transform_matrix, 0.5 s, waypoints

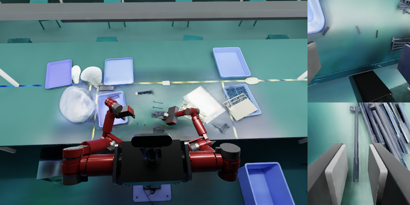R 444 -120 22, 16 62 -77, 97 -25 0, 20. L 402 171 153, 0 -37 -93, 0 -93 37, 78. Camera -139 6 1376, 48 -3 -88, -4 -100 1
right matrix: 0.188 0.969 0.163 0.444 0.743 -0.249 0.621 -0.120 0.642 0.004 -0.766 0.022; gripper: 0.020
left matrix: 1.000 0.002 0.000 0.402 0.002 -0.930 -0.368 0.171 -0.001 0.368 -0.930 0.153; gripper: 0.078

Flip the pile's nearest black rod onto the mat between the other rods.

right matrix: 0.187 0.969 0.161 0.442 0.743 -0.246 0.623 -0.120 0.643 0.003 -0.766 0.019; gripper: 0.009
left matrix: 1.000 0.002 0.001 0.402 0.002 -0.930 -0.369 0.171 0.000 0.369 -0.930 0.154
